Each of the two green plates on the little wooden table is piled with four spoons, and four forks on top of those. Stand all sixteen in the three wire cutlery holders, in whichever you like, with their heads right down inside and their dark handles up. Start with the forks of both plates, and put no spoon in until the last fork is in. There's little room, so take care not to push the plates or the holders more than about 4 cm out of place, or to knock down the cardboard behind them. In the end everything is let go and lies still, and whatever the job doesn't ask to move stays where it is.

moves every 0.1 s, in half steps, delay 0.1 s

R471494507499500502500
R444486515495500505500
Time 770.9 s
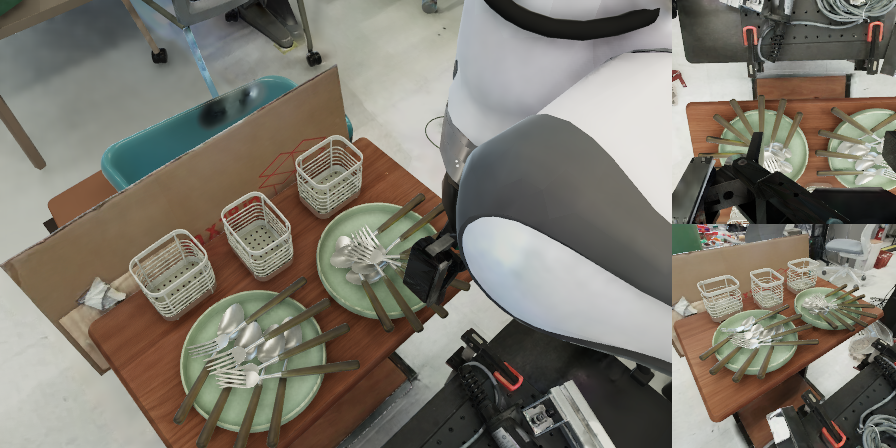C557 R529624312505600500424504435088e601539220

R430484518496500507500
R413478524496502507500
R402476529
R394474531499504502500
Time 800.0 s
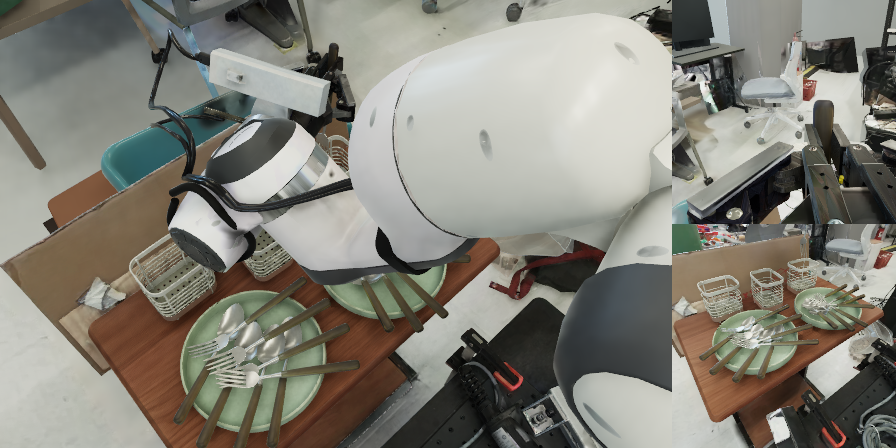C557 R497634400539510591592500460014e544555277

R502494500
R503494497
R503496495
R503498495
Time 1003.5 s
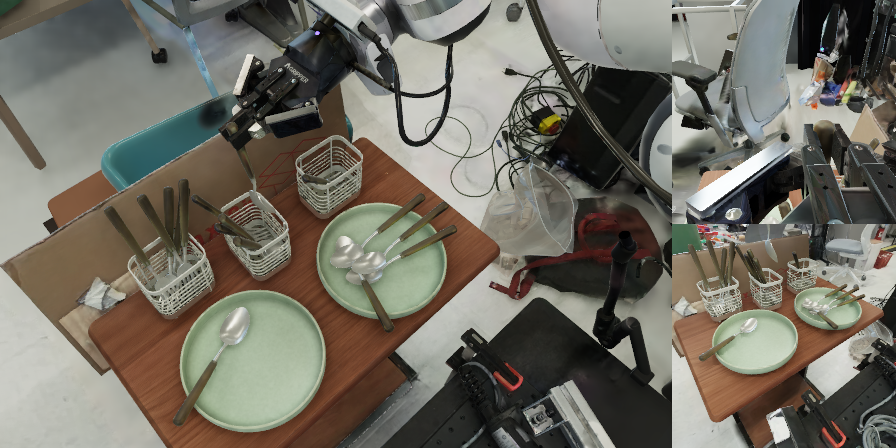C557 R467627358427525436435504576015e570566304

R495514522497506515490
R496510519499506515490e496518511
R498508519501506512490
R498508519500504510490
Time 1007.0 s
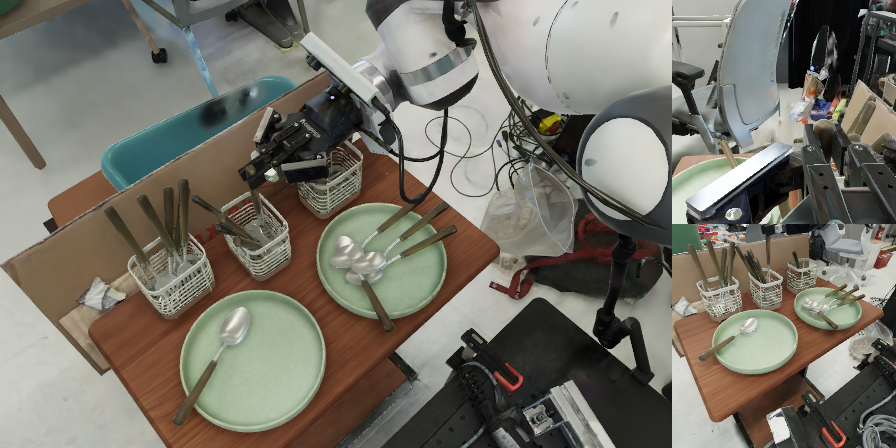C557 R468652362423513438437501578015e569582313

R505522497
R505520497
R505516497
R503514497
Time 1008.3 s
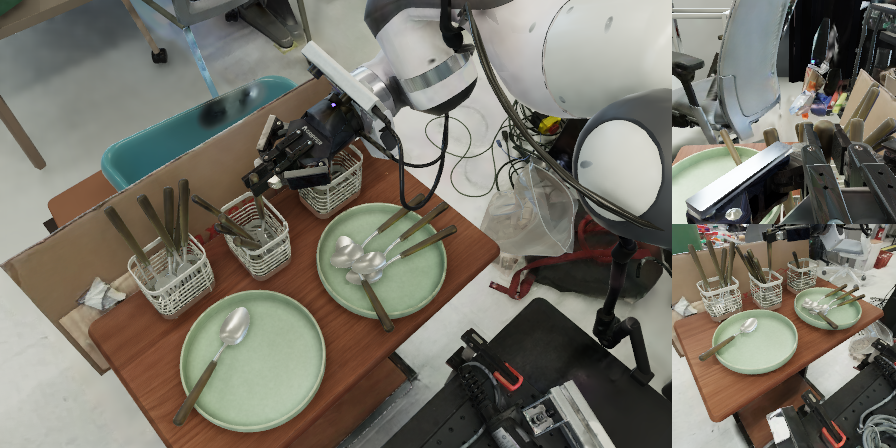C557 R469655362423516438437500578015e568583314

R499496496
R500496498498500500516
R501496498500500500516
R504494499500500500516
R504492501500500500507
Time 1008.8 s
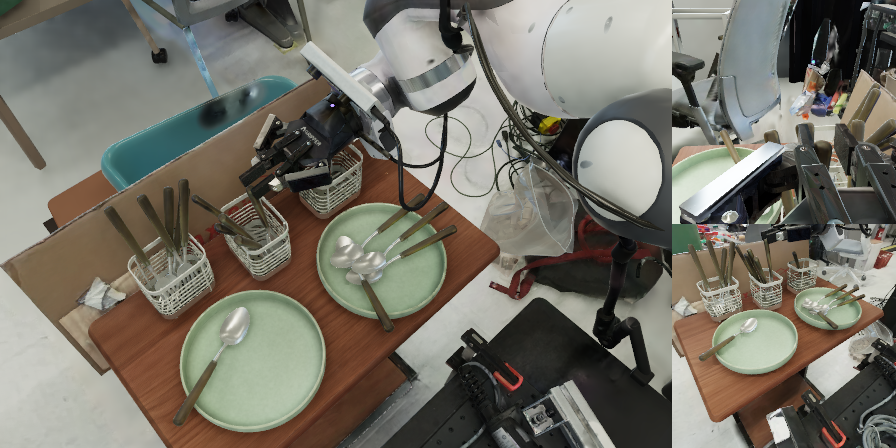C557 R468655361424516437437500577027e568583314

R518466508501500498500
R531440517
R524430490511494485500
R515430458516490474500
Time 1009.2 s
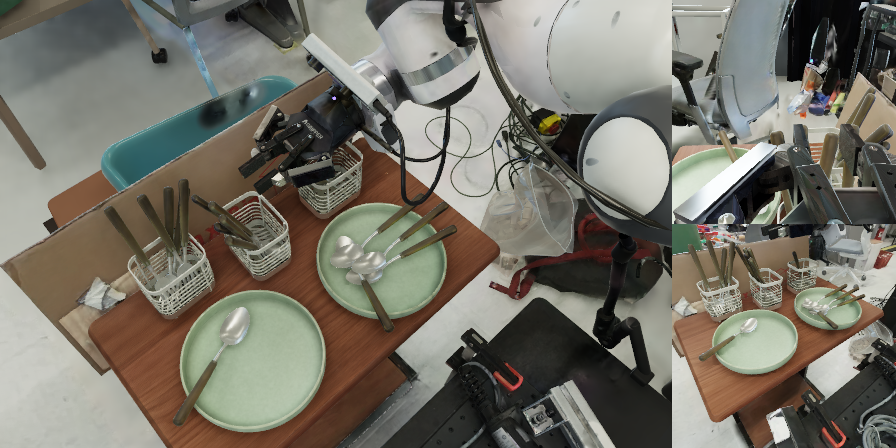C557 R470652363423517438437498578031e569580313

R504448448514490474500
R488466429519488469515
R479486419524488464515
R473500410529486458512
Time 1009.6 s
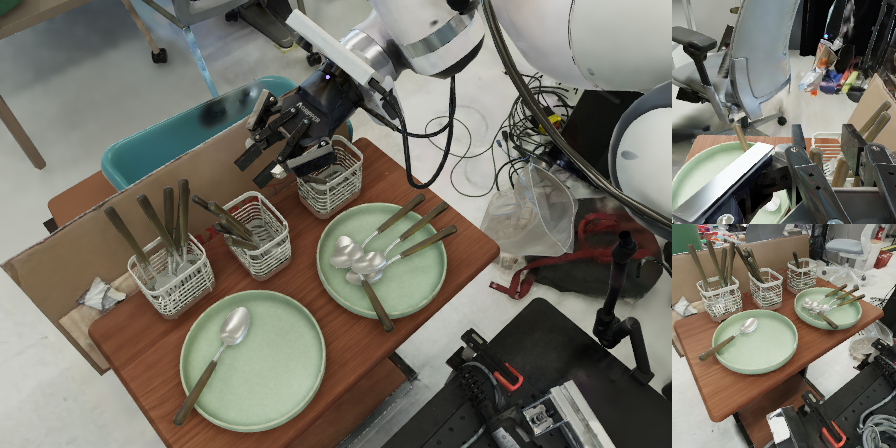C557 R469644357430532436432497573038e568569306

R471502404533486457500
R474504405536486459500
R476506407538488458500
R481512410538488460500
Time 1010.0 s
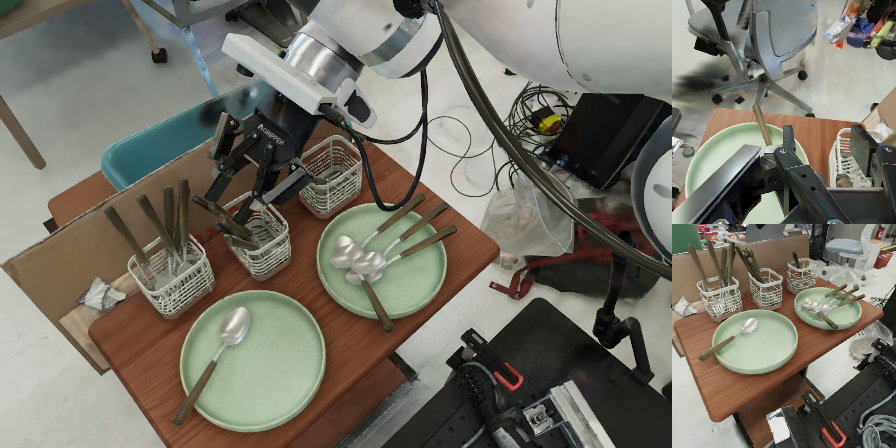C557 R463645343445555438424498565046e563559295

R482518414538488462500
R482524416539488464500
R481528418541488466500
R479534421542490468500
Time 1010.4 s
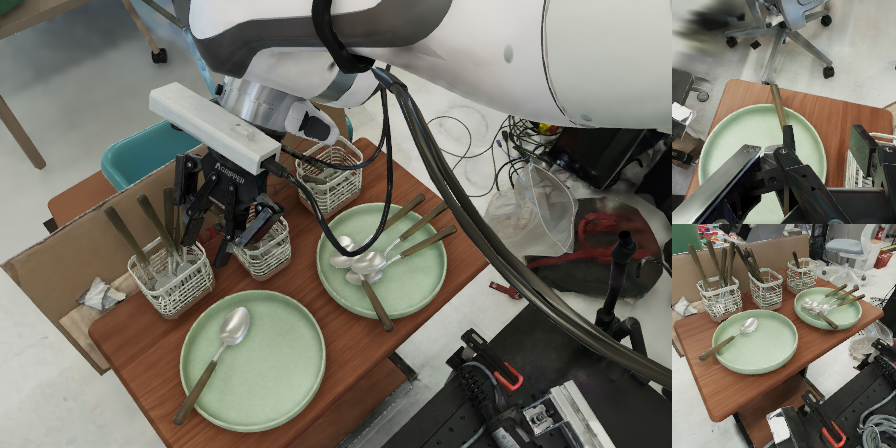C557 R458648329462576448418498557046e558551283

R479536421542490470500
R478540423542488470500
R478542425543488472500
R477544427543488474500
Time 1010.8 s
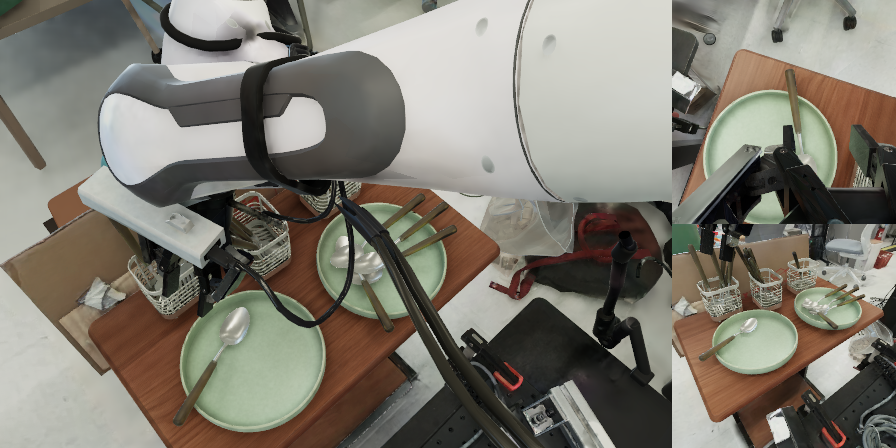C557 R454654317480591465412499548046e555547273

R475548430544490475500
R476552434546490477500
R475556438546490479500
R480562449543490482500
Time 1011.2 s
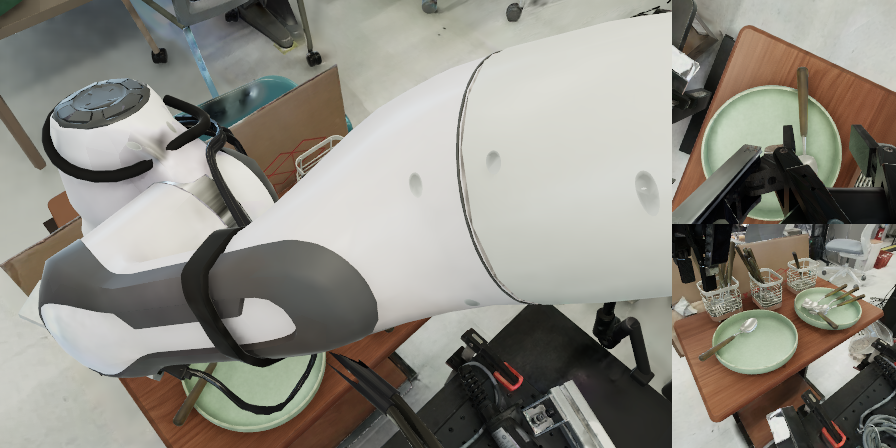C557 R450662305494599487408500539046e551546267

R484564465540492485500
R486562483530496489500
R487560499521500491500
R490554509513502495500
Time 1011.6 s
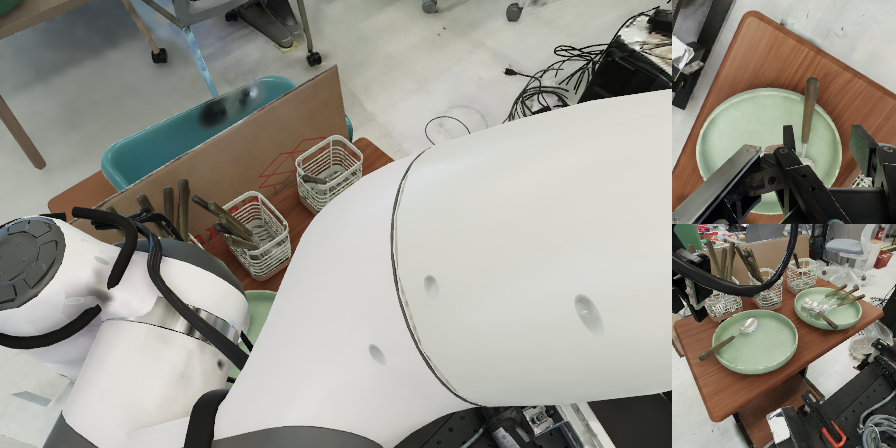C557 R448670297502600507405500531046e547547263

R491548512509504496500
R491540512508506498500
R490534511506506499500
R490532509504506499500
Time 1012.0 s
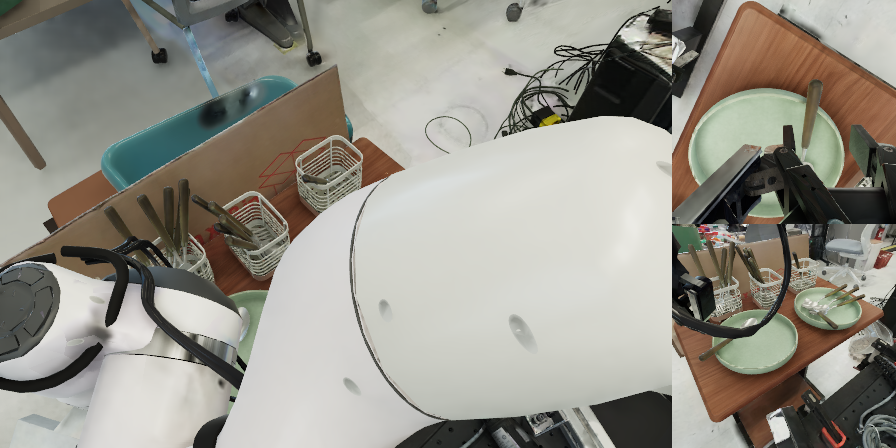C557 R448676297504599512405500530046e544549264

R492530508502506500500
R492526508500508500500
R492526508500508500500
R492526508502508500500
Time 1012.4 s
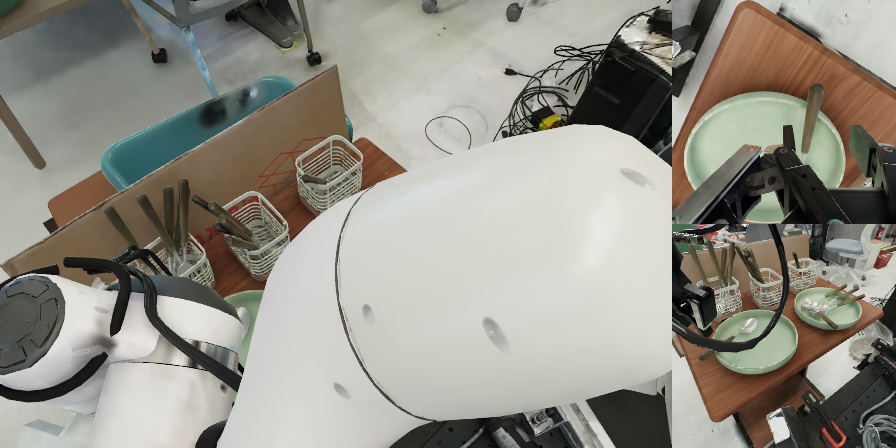C557 R448678297504599513404500530046e543550264

R492522508502506500500
R494518508501506498500
R494514508501506498500
R492512508502508500500
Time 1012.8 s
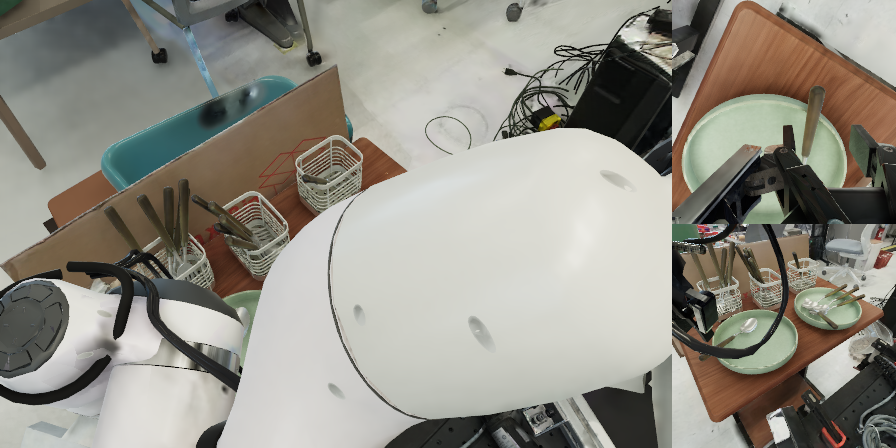C557 R448680297504599513404500529046e542551264

R492510510502508500500
R492510510502506500500
R492510508
R489508507
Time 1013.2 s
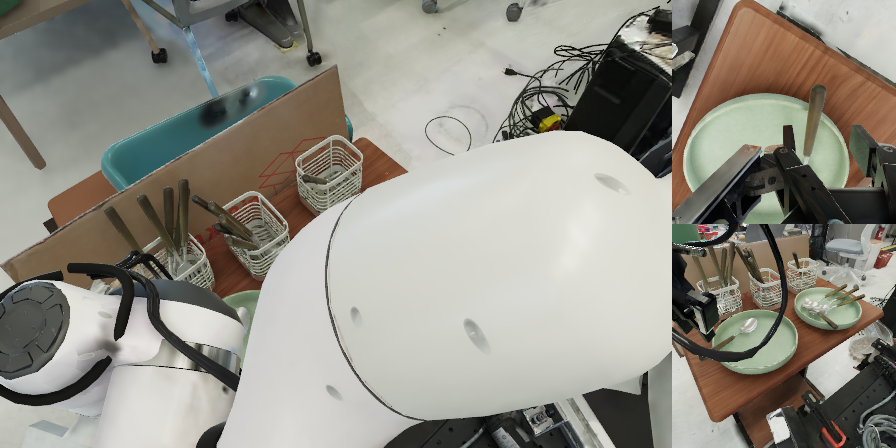C557 R448681298504599513405500531046e541551264

R489504505
R490500502
R496498501
hold
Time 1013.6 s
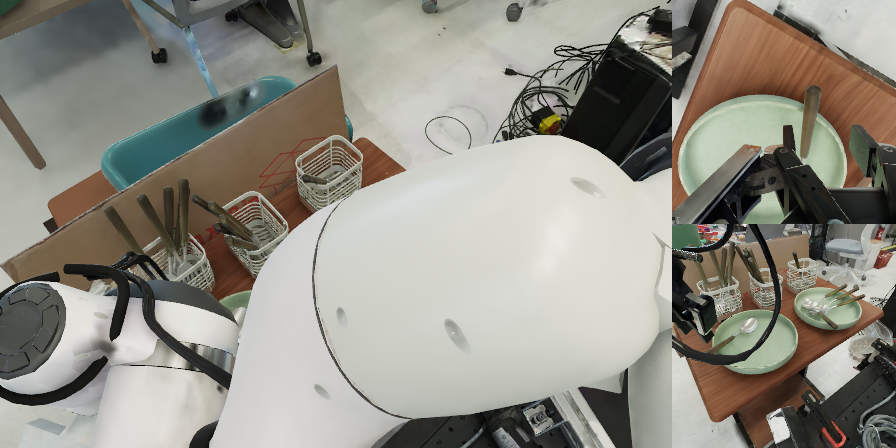C557 R447682298504599514405500532046e540552265

hold
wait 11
R498526499500506498493
R494548499500510500493
R489560498498512500500
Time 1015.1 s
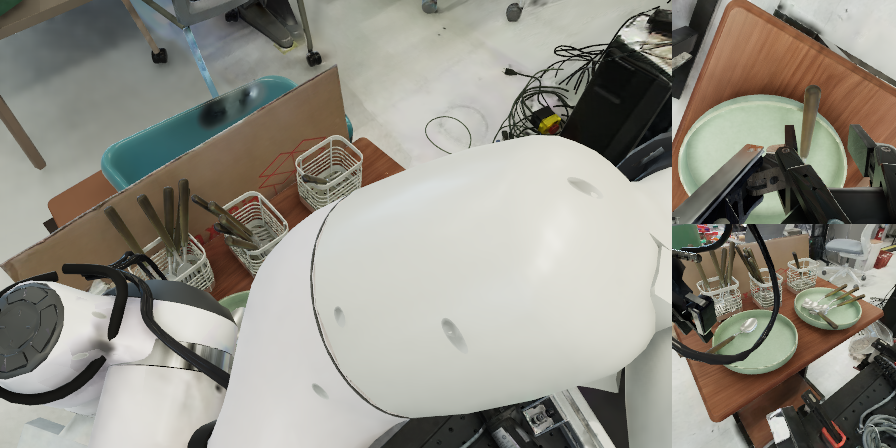C557 R447682298505599514406500533041e540552265

R488566501498508500500
R482562504
R479554505
R477542505
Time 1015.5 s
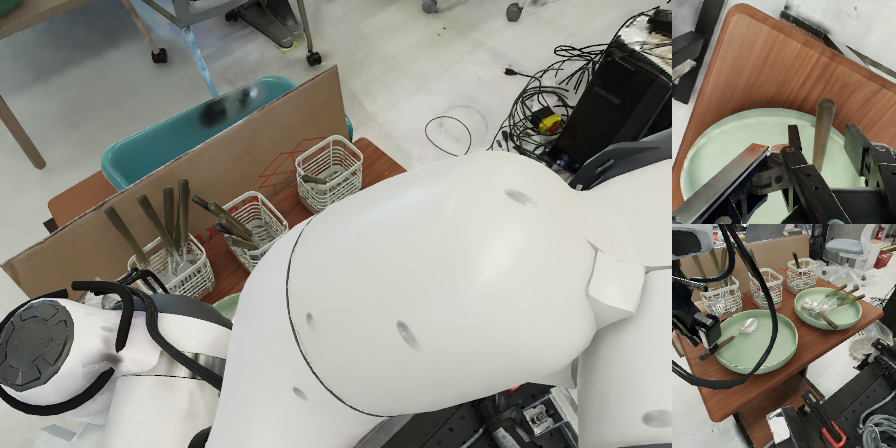C557 R449690297508599513407502536039e537555267

R477534505
R479530505501502506500
R479530505501502506500
R481526505
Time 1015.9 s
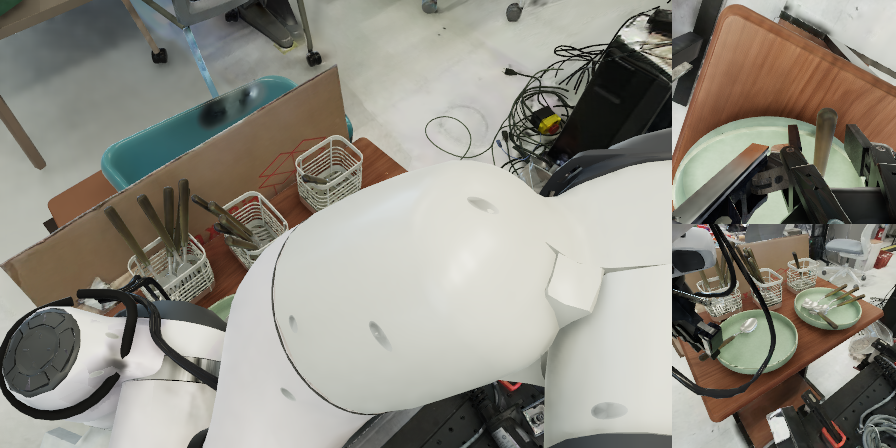C557 R448694298508599513407502536039e534557268

R486526501
R490524500
R492522500
R492518500
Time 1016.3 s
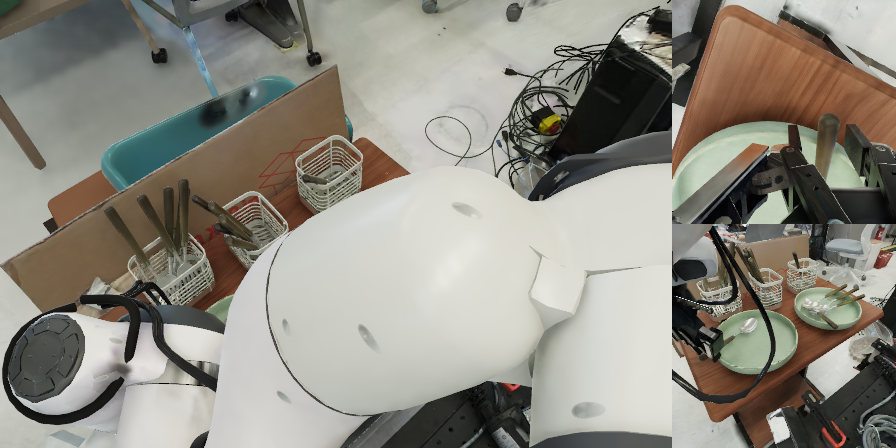C557 R448696298507599513407502537039e534558268

R490516500
R490514500
R490512500
R494512499
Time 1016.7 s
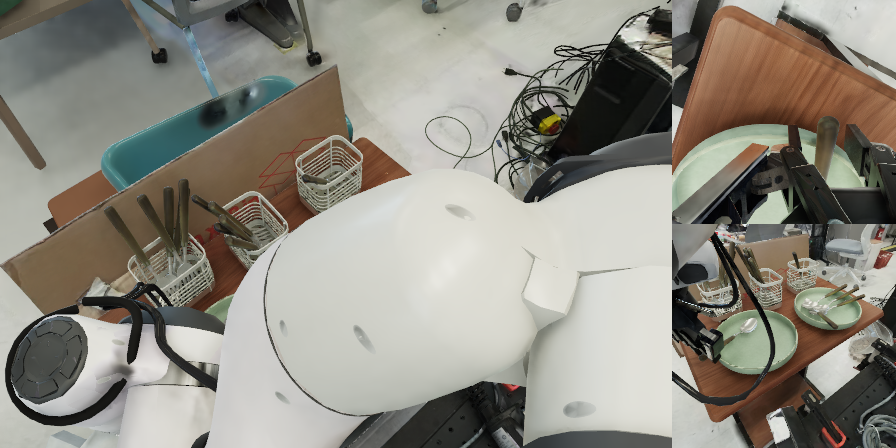C557 R448697298507599513407501537039e533559268

R496508499
R498504500
hold
hold
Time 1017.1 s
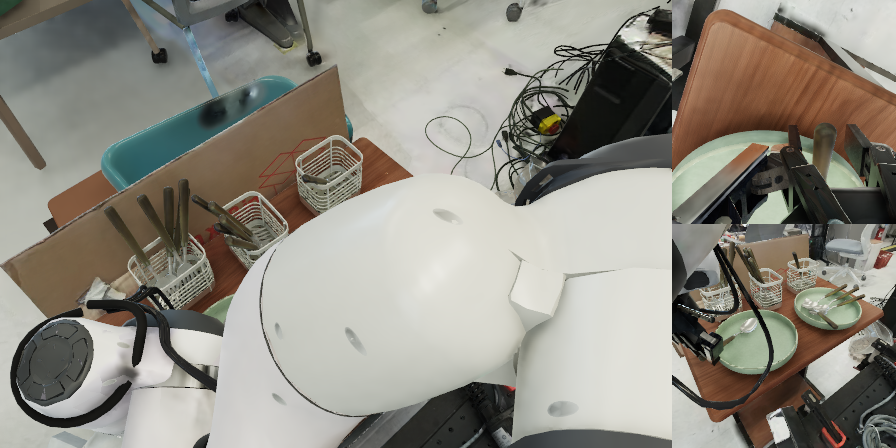C557 R447698298505599513407500537039e532559268

hold
R500498500500500500461
R500498500500500500461
R502496500500500500465
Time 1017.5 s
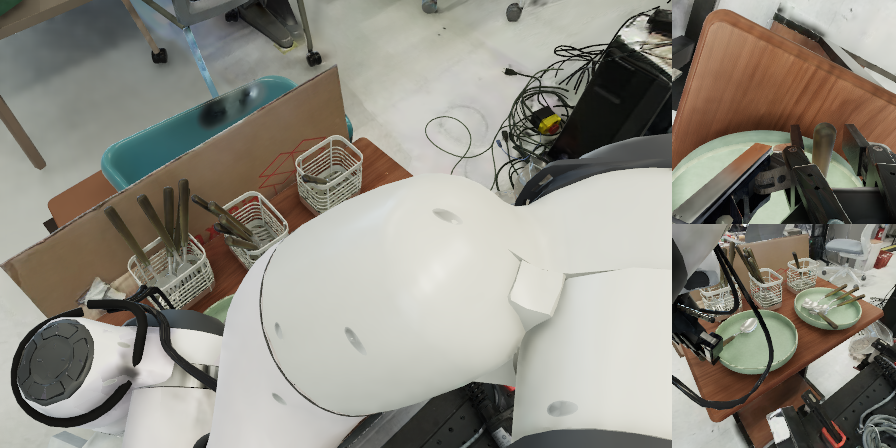C557 R447698298505599513407500537031e532559268

R502496500500500500475
R502496500500500500485
R502496500500500500485
R500472498500500500485
R499450496
R498412492500502500490
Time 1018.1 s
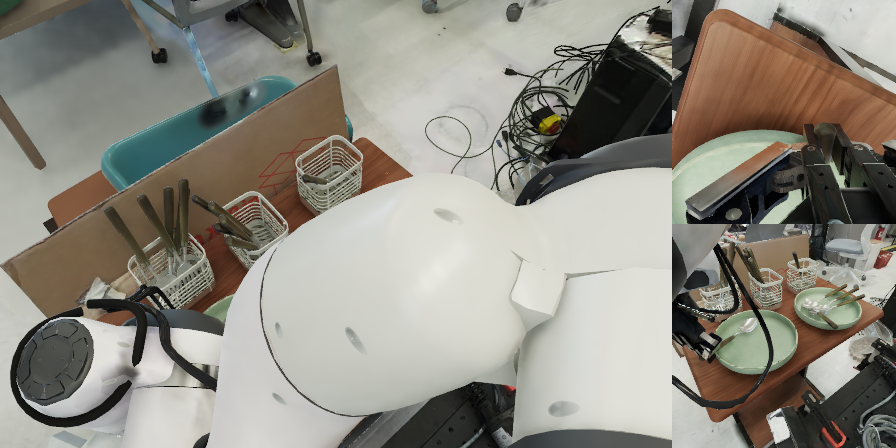C557 R447698298505599513407500537015e533559268

R501380487500506498490
R509352494497514497490
R515336503495522497490
R520338526490528500490
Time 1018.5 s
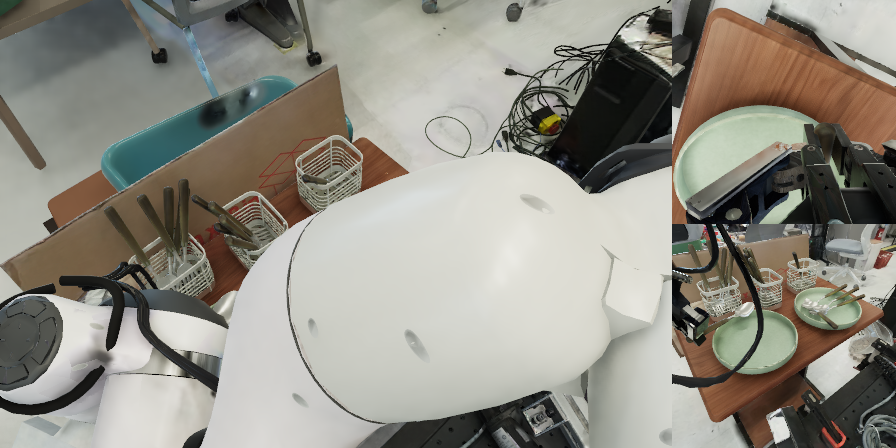C557 R445682299504599515409498541015e538553265

R525348546482530502490
R527376555472528511490
R524398558461522517490
R521416557454518523490
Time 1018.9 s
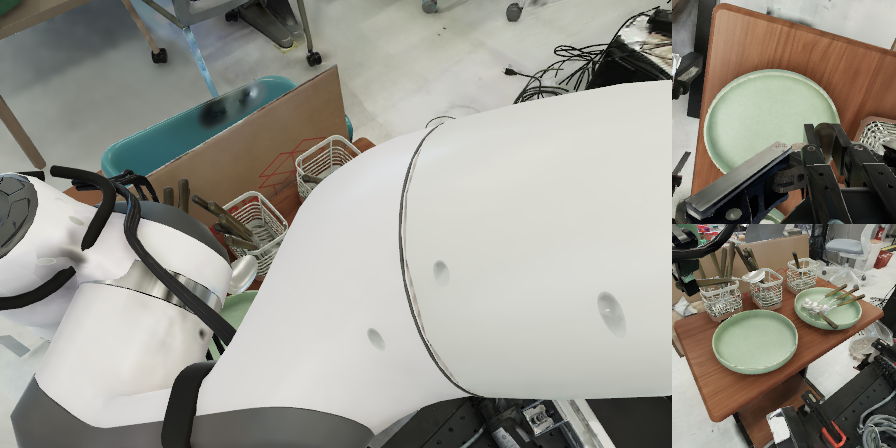C557 R448660306502600508417497556015e548546262

R519422553453516527490
R514424552453514529490
R512422551454512533490
R510422553457512535490
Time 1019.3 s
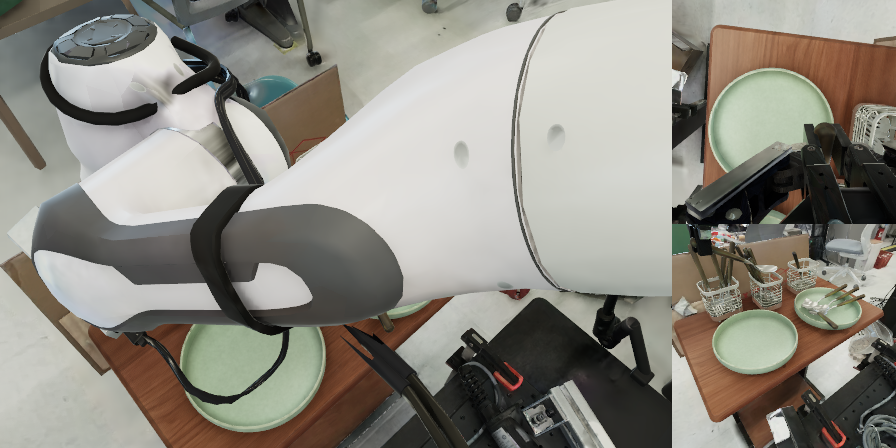C557 R451649317487598488426499567015e555544265

R509424555457512537490
R508428562460512538490
R507430566460512540490
R509438572460510542490
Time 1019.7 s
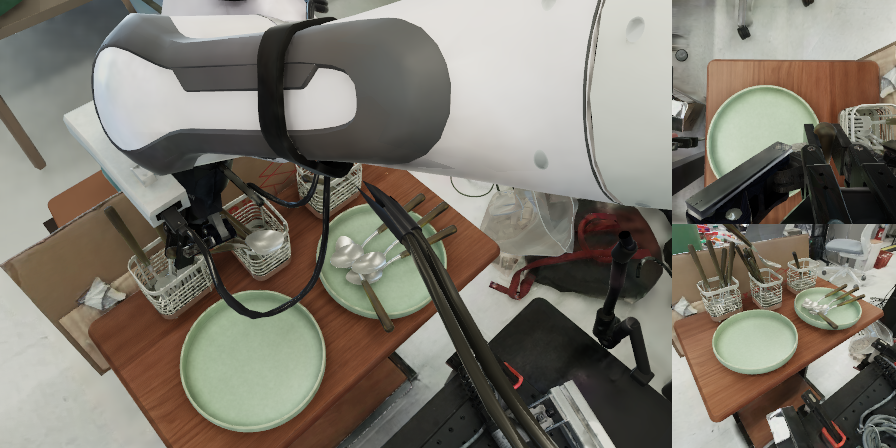C557 R454640327468591472433500575015e559544269

R506444577463508544490
R499462558471504535490
R496470563471500535490
R495472567470496538490
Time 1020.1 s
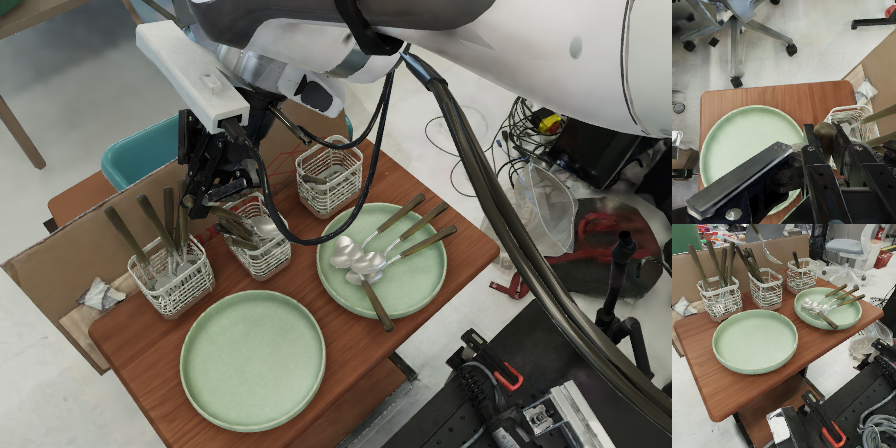C557 R458633338451579462440501580015e562545274

R491474560475494535490
R497478577474494539490
R499480584473494541490
R496482573476494538490
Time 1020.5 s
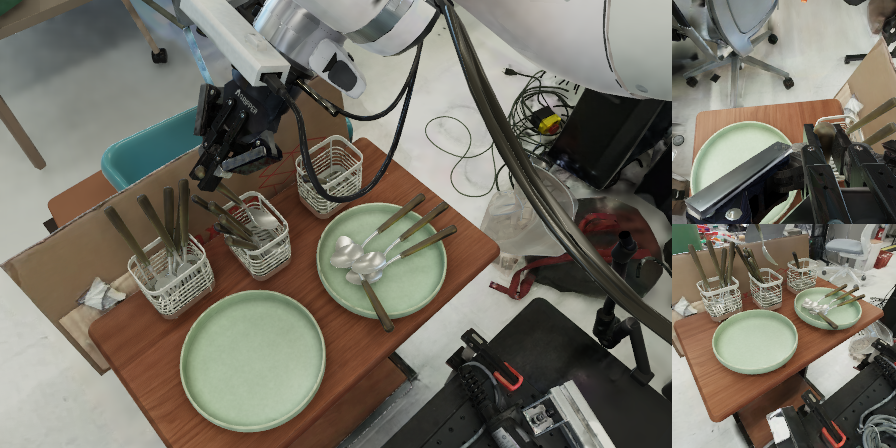C557 R460631347441566454440502580015e562549282

R500484578476494538490
R499484576476494538490
R496482573476494538490
R495482557483494531490
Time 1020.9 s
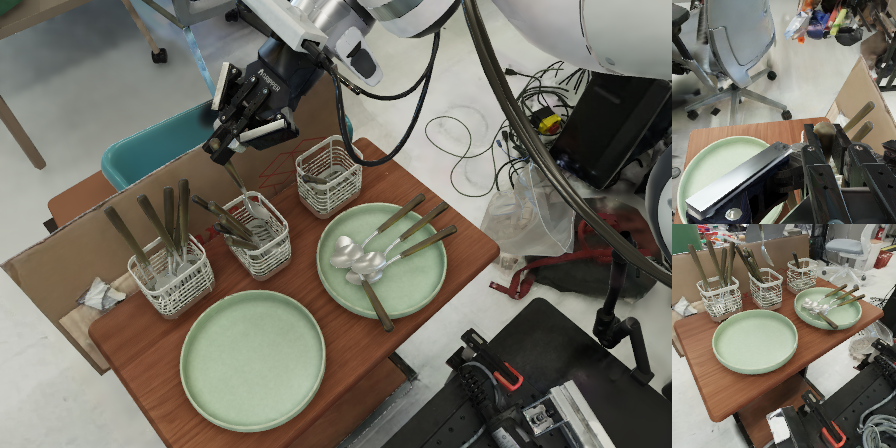C557 R462631356432552448440503580015e563557293

R493486551488494527490
R492486543491494525490
R491482539493494522490
R494482536493496522490
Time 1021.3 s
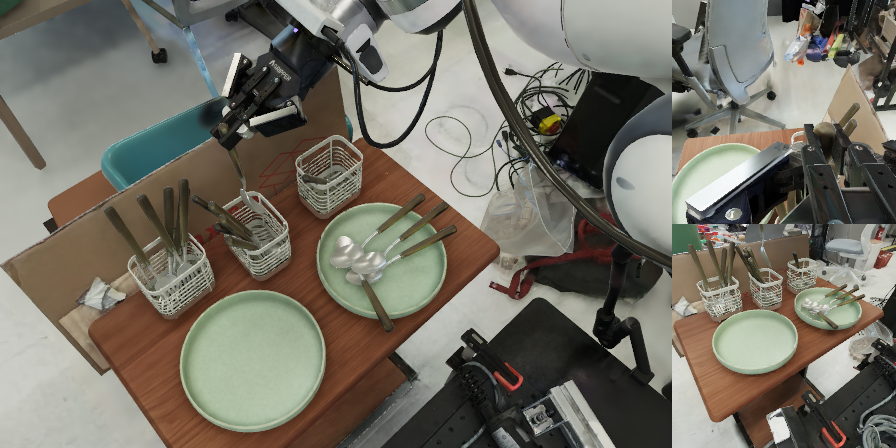C557 R463632363429544444440504580015e563564300

R495486530494496520490
R495490524496496517490
R496494519496496517490
R495490514497496515490
